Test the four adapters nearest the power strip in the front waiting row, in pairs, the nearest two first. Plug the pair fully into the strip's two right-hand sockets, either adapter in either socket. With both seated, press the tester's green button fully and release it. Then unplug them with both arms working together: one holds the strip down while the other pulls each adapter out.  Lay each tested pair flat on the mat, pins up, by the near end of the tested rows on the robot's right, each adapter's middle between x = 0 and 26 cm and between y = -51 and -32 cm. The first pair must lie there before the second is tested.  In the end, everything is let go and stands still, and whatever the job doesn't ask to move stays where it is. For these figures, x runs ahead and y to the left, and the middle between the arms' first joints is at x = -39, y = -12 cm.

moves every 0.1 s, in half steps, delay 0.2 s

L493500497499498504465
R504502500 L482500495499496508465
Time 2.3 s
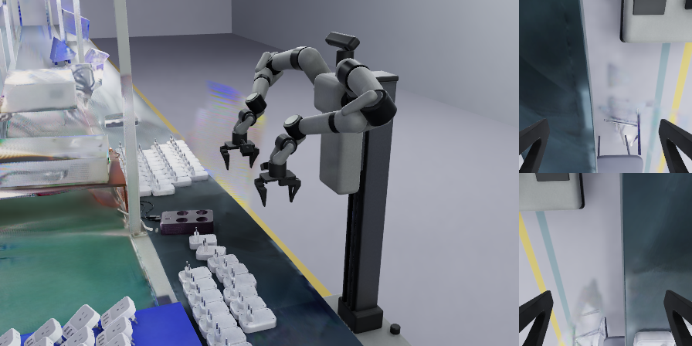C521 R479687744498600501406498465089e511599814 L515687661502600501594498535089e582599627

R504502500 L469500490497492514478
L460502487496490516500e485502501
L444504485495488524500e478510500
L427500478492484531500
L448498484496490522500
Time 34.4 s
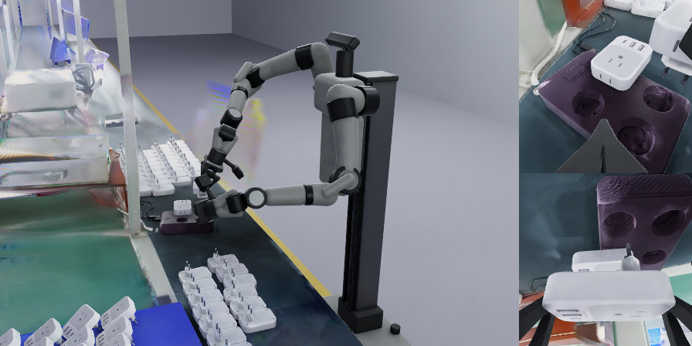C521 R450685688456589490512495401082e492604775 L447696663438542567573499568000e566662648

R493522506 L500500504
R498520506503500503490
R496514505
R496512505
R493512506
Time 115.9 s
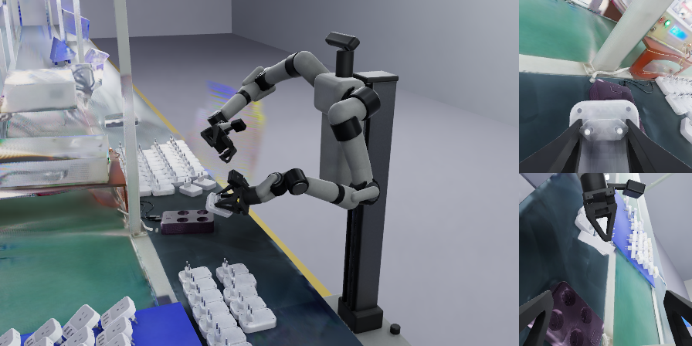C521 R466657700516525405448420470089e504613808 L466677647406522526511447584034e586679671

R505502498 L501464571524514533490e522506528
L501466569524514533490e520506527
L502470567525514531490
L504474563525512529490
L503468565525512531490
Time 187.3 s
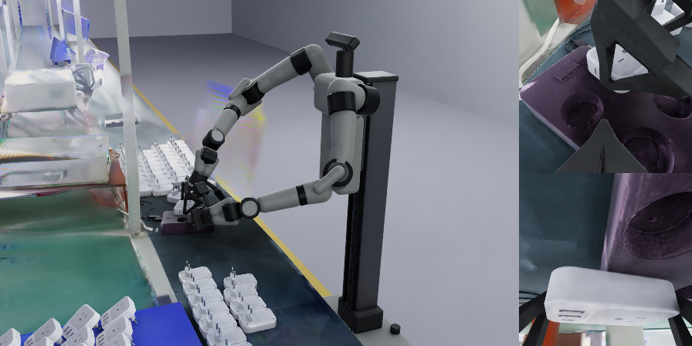C521 R434704687455588488523499403089e491617764 L443703668438540568574502567000e559656646

R495500502502500501460 L506516502
R497500501502498501460 L506516502
R497498503502500501460 L506516502
R496500505502500501460 L506516502
R497500503500500500460 L506514502
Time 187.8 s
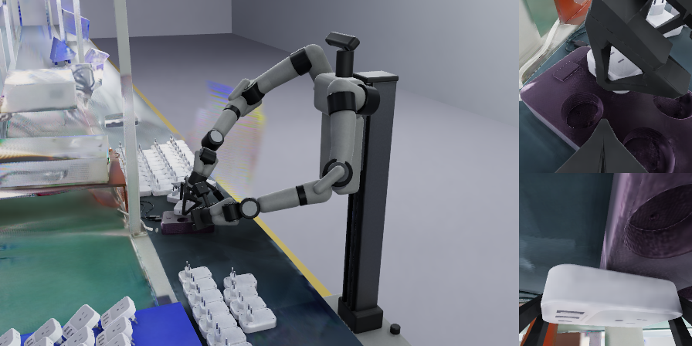C521 R433704687454588488523499403089e491617763 L443703668438539568574502567000e559656646

R496498505 L506516502
R496500505 L506514502
L506514502
L506516502
L506516502
L506516502
L506516500
L506514500
L506516500
L506516502
L506516500
L506516500
R499500502500500500514 L506516502
L506516500
L506516500
L506516500
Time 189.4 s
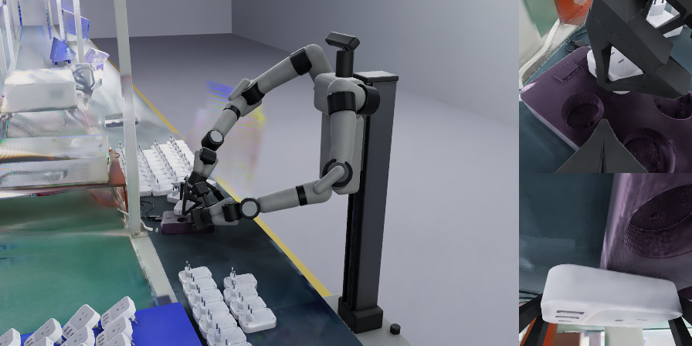C521 R433704687454588488523499403089e491617763 L443703668438539568574502567000e559656646

L507516503
R499498502500506500500 L506516500
R499498502500512500500 L507516503
R501498503502522501500 L506514500
R503498503502528501500 L506514502
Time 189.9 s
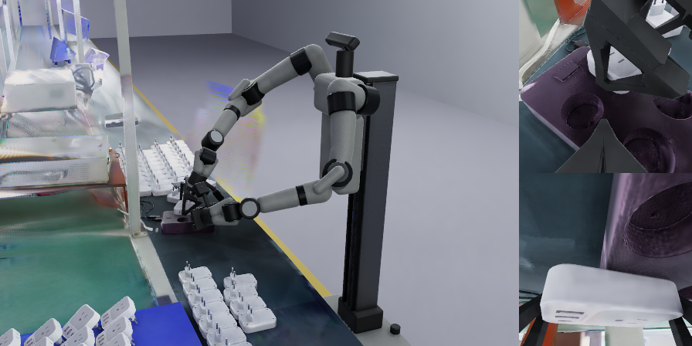C521 R433704687454588489522499402089e491618763 L443703668438539568574502567000e559656646

R504498501500528500500 L507516503
R504498501500528500500 L506516502
R504498501501528498500 L508516501
R506498500501528498500 L507516503
R506498500500524500500 L506514502
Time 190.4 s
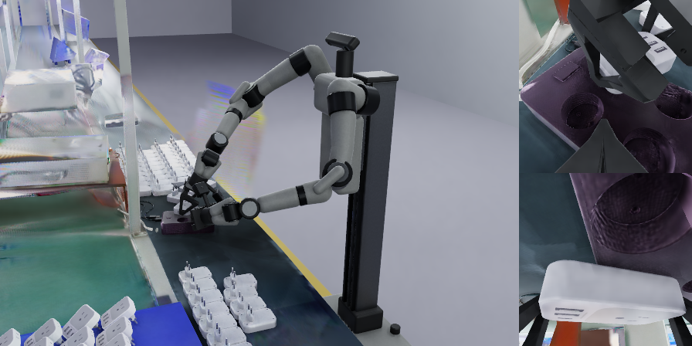C521 R433704687451587500500500400090e491620762 L443703668438539568574502567000e559656646

R507498498500518500500 L507516503
R507500498501510498500 L507516503
R505500498 L507514503
R505500498 L507514503
R506498496 L507516503
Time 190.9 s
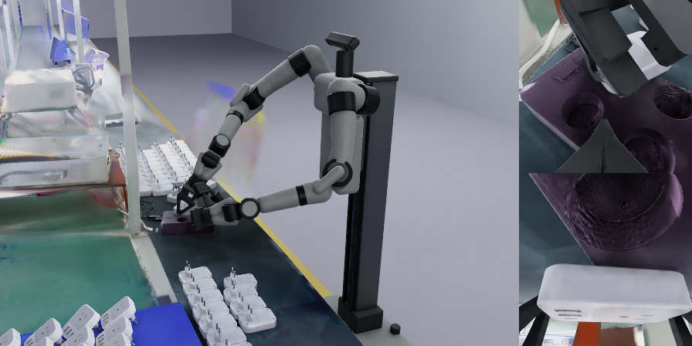C521 R433704688451587508485500401090e491621760 L443703668438539568574502567000e559656646

R506498496 L507514503
R503498497 L508516501
R501498496 L507514503
R503498497 L507514503
L507514503
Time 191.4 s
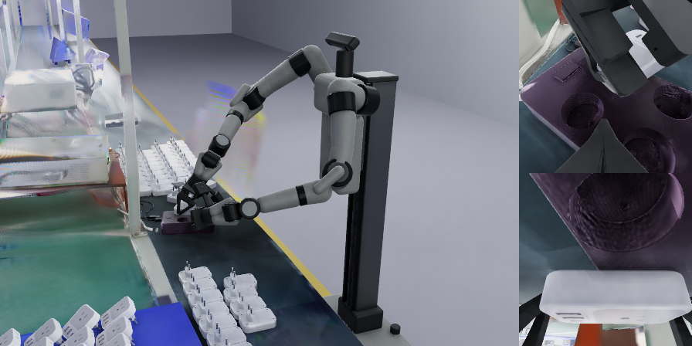C521 R433704688452587508485500401090e491622760 L443703668438539568574502567000e559656646

L507514505
L507514503
R503498499 L507514503
R503498497499502497500 L506514502
R505496493 L507514505
R504496495 L507516503
R504498495498500499460 L507516503
R504498495498500499460 L507516503
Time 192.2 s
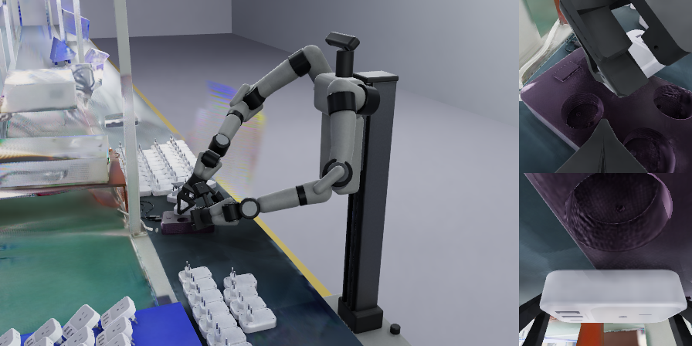C521 R433704688453588508483500401090e491621760 L443703668438539568574502567000e559656646

R503500499500500500460 L507516503
R503500497500500500460 L507516503
R503500499500500500460 L508516501
L508516501
L507514503
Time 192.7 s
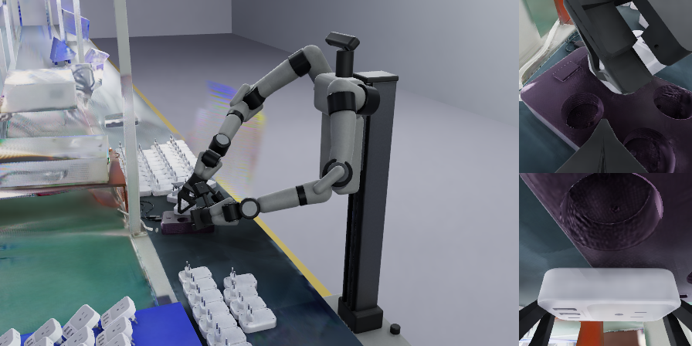C521 R434703688453588508483500402082e491621760 L443703668438539568574502567000e559656646

L507516503
L507514503
R499496497498496499490 L507516503
R500492496 L507514503
R500486496500492500490 L507516503
R500480494501488498490 L507516503
R498466495500486500490 L506514500
R494454493497486501490 L506516500
R493444495497486501490 L506514500
R492436499499488502490 L506514500
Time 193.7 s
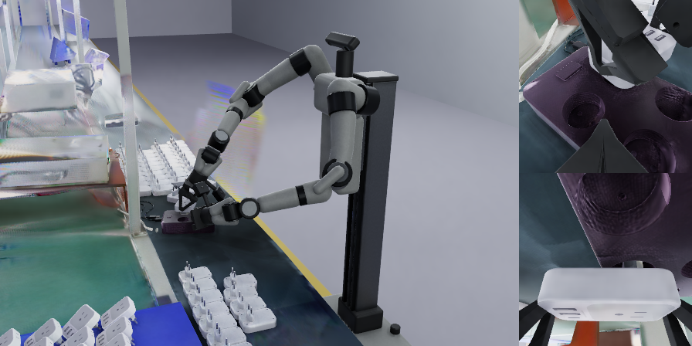C521 R434700688454589506489501401082e491618762 L443703668438539568575502567000e559656646

R493432502494492500490 L509512499
R495434509489496496490 L510508497
R501448515482500487490 L523490490
R504462519475504482490 L535474481
R504472523472506479490 L539458483509494499540
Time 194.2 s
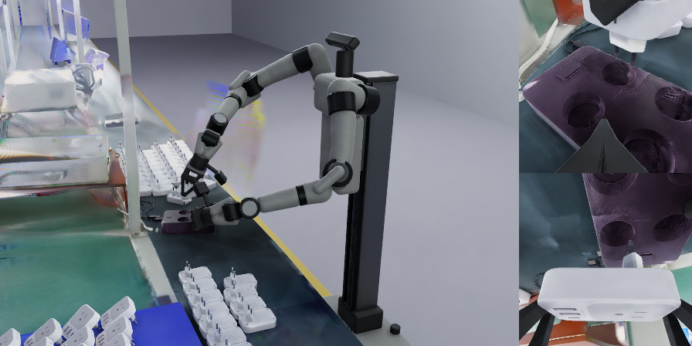C521 R436686687458591496497495400082e490611768 L444703668439540568575501567000e560656645

R509476523472506479490 L532442495518492505540
R511476521470506478490 L529444520528490504540
R516480521471504476490 L527452530533486502540
R511480521471506476490 L526456538535486503540
R509478521472506479490 L525458535535486503528
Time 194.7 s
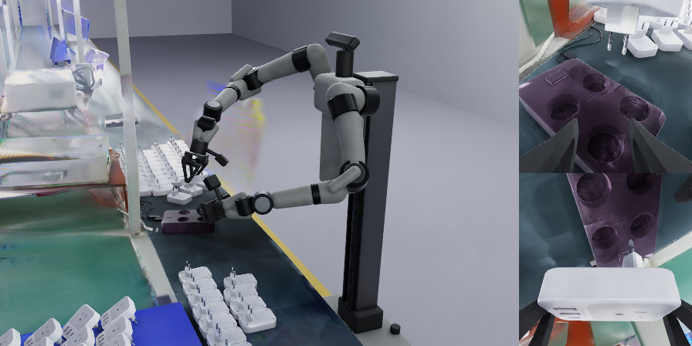C521 R441679690476593474490471405082e491608781 L453694670435530570571490570048e572655640

R514478520470506478490 L525454535535486503512
R514476520468506477490 L526452538537486504500
R513476522469506475490 L527450540537486504500
R513476522469506475490 L526452538537484504500
R513476518470506478490 L526448538538484506500
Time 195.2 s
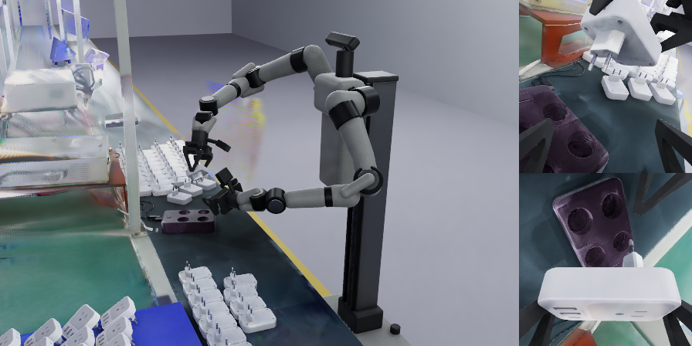C521 R446673693494587451477451416082e494608791 L460684680427506568563468571083e583661643

R513478518470506478490 L524446537538484506500
R513476518469506475490 L524446537538484506500
R514476520469506475490 L524444537538484506500
R511476521468506477490 L526444540540484507500
R511476521468506477490 L526446540541486505500
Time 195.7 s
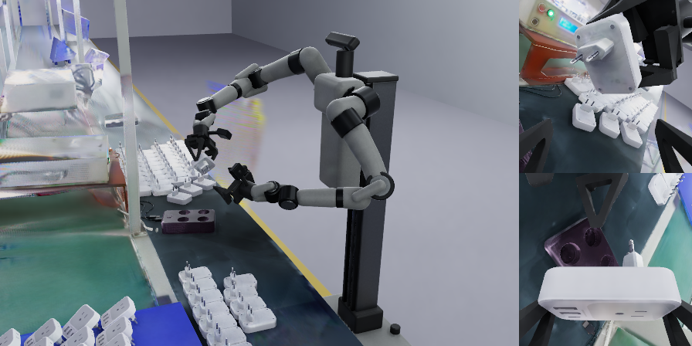C521 R451666696509570429462437433082e497610799 L467674690419485557555447564083e594667651

R509478521473506477490 L523448535539486504500e526518538
R506482519476506480490 L520452525532486506500
R501484515482506487490 L514462514524488505500
R500484517480508486490 L508468507518490505500
R502480516477506483490 L505472504514494503500
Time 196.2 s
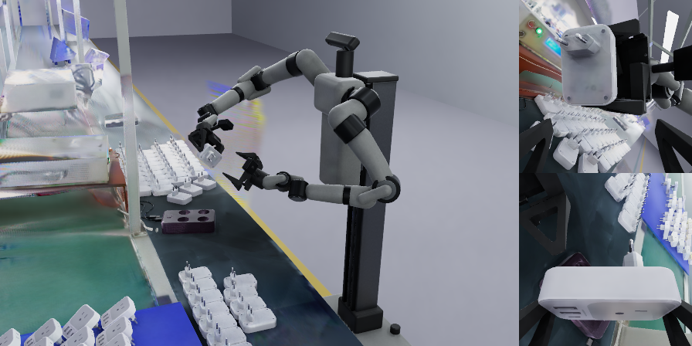C521 R456661699519548415447432450082e500613803 L474665700414468541550430551083e601672660

R502486516480506486490 L504476501509494504500e499498497
R501488513485506488490 L501480496505496504500e496494488
R499488515486506491490 L498486495
R500488511486504491490 L495486490
R503492508488502491490 L495488490
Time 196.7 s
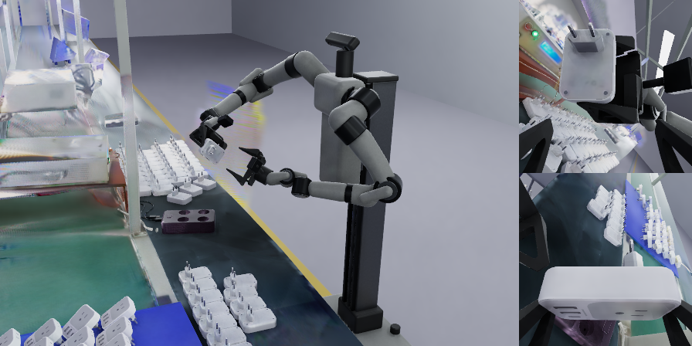C521 R458657702520532408436433463082e502615806 L476663704414464535549426545083e603673664

R501492509491502495490 L495488490
R498492510491502495490 L495488490e490492481
R498490510490504494490 L497490492e491490479
R497494507491504495490
R495498507
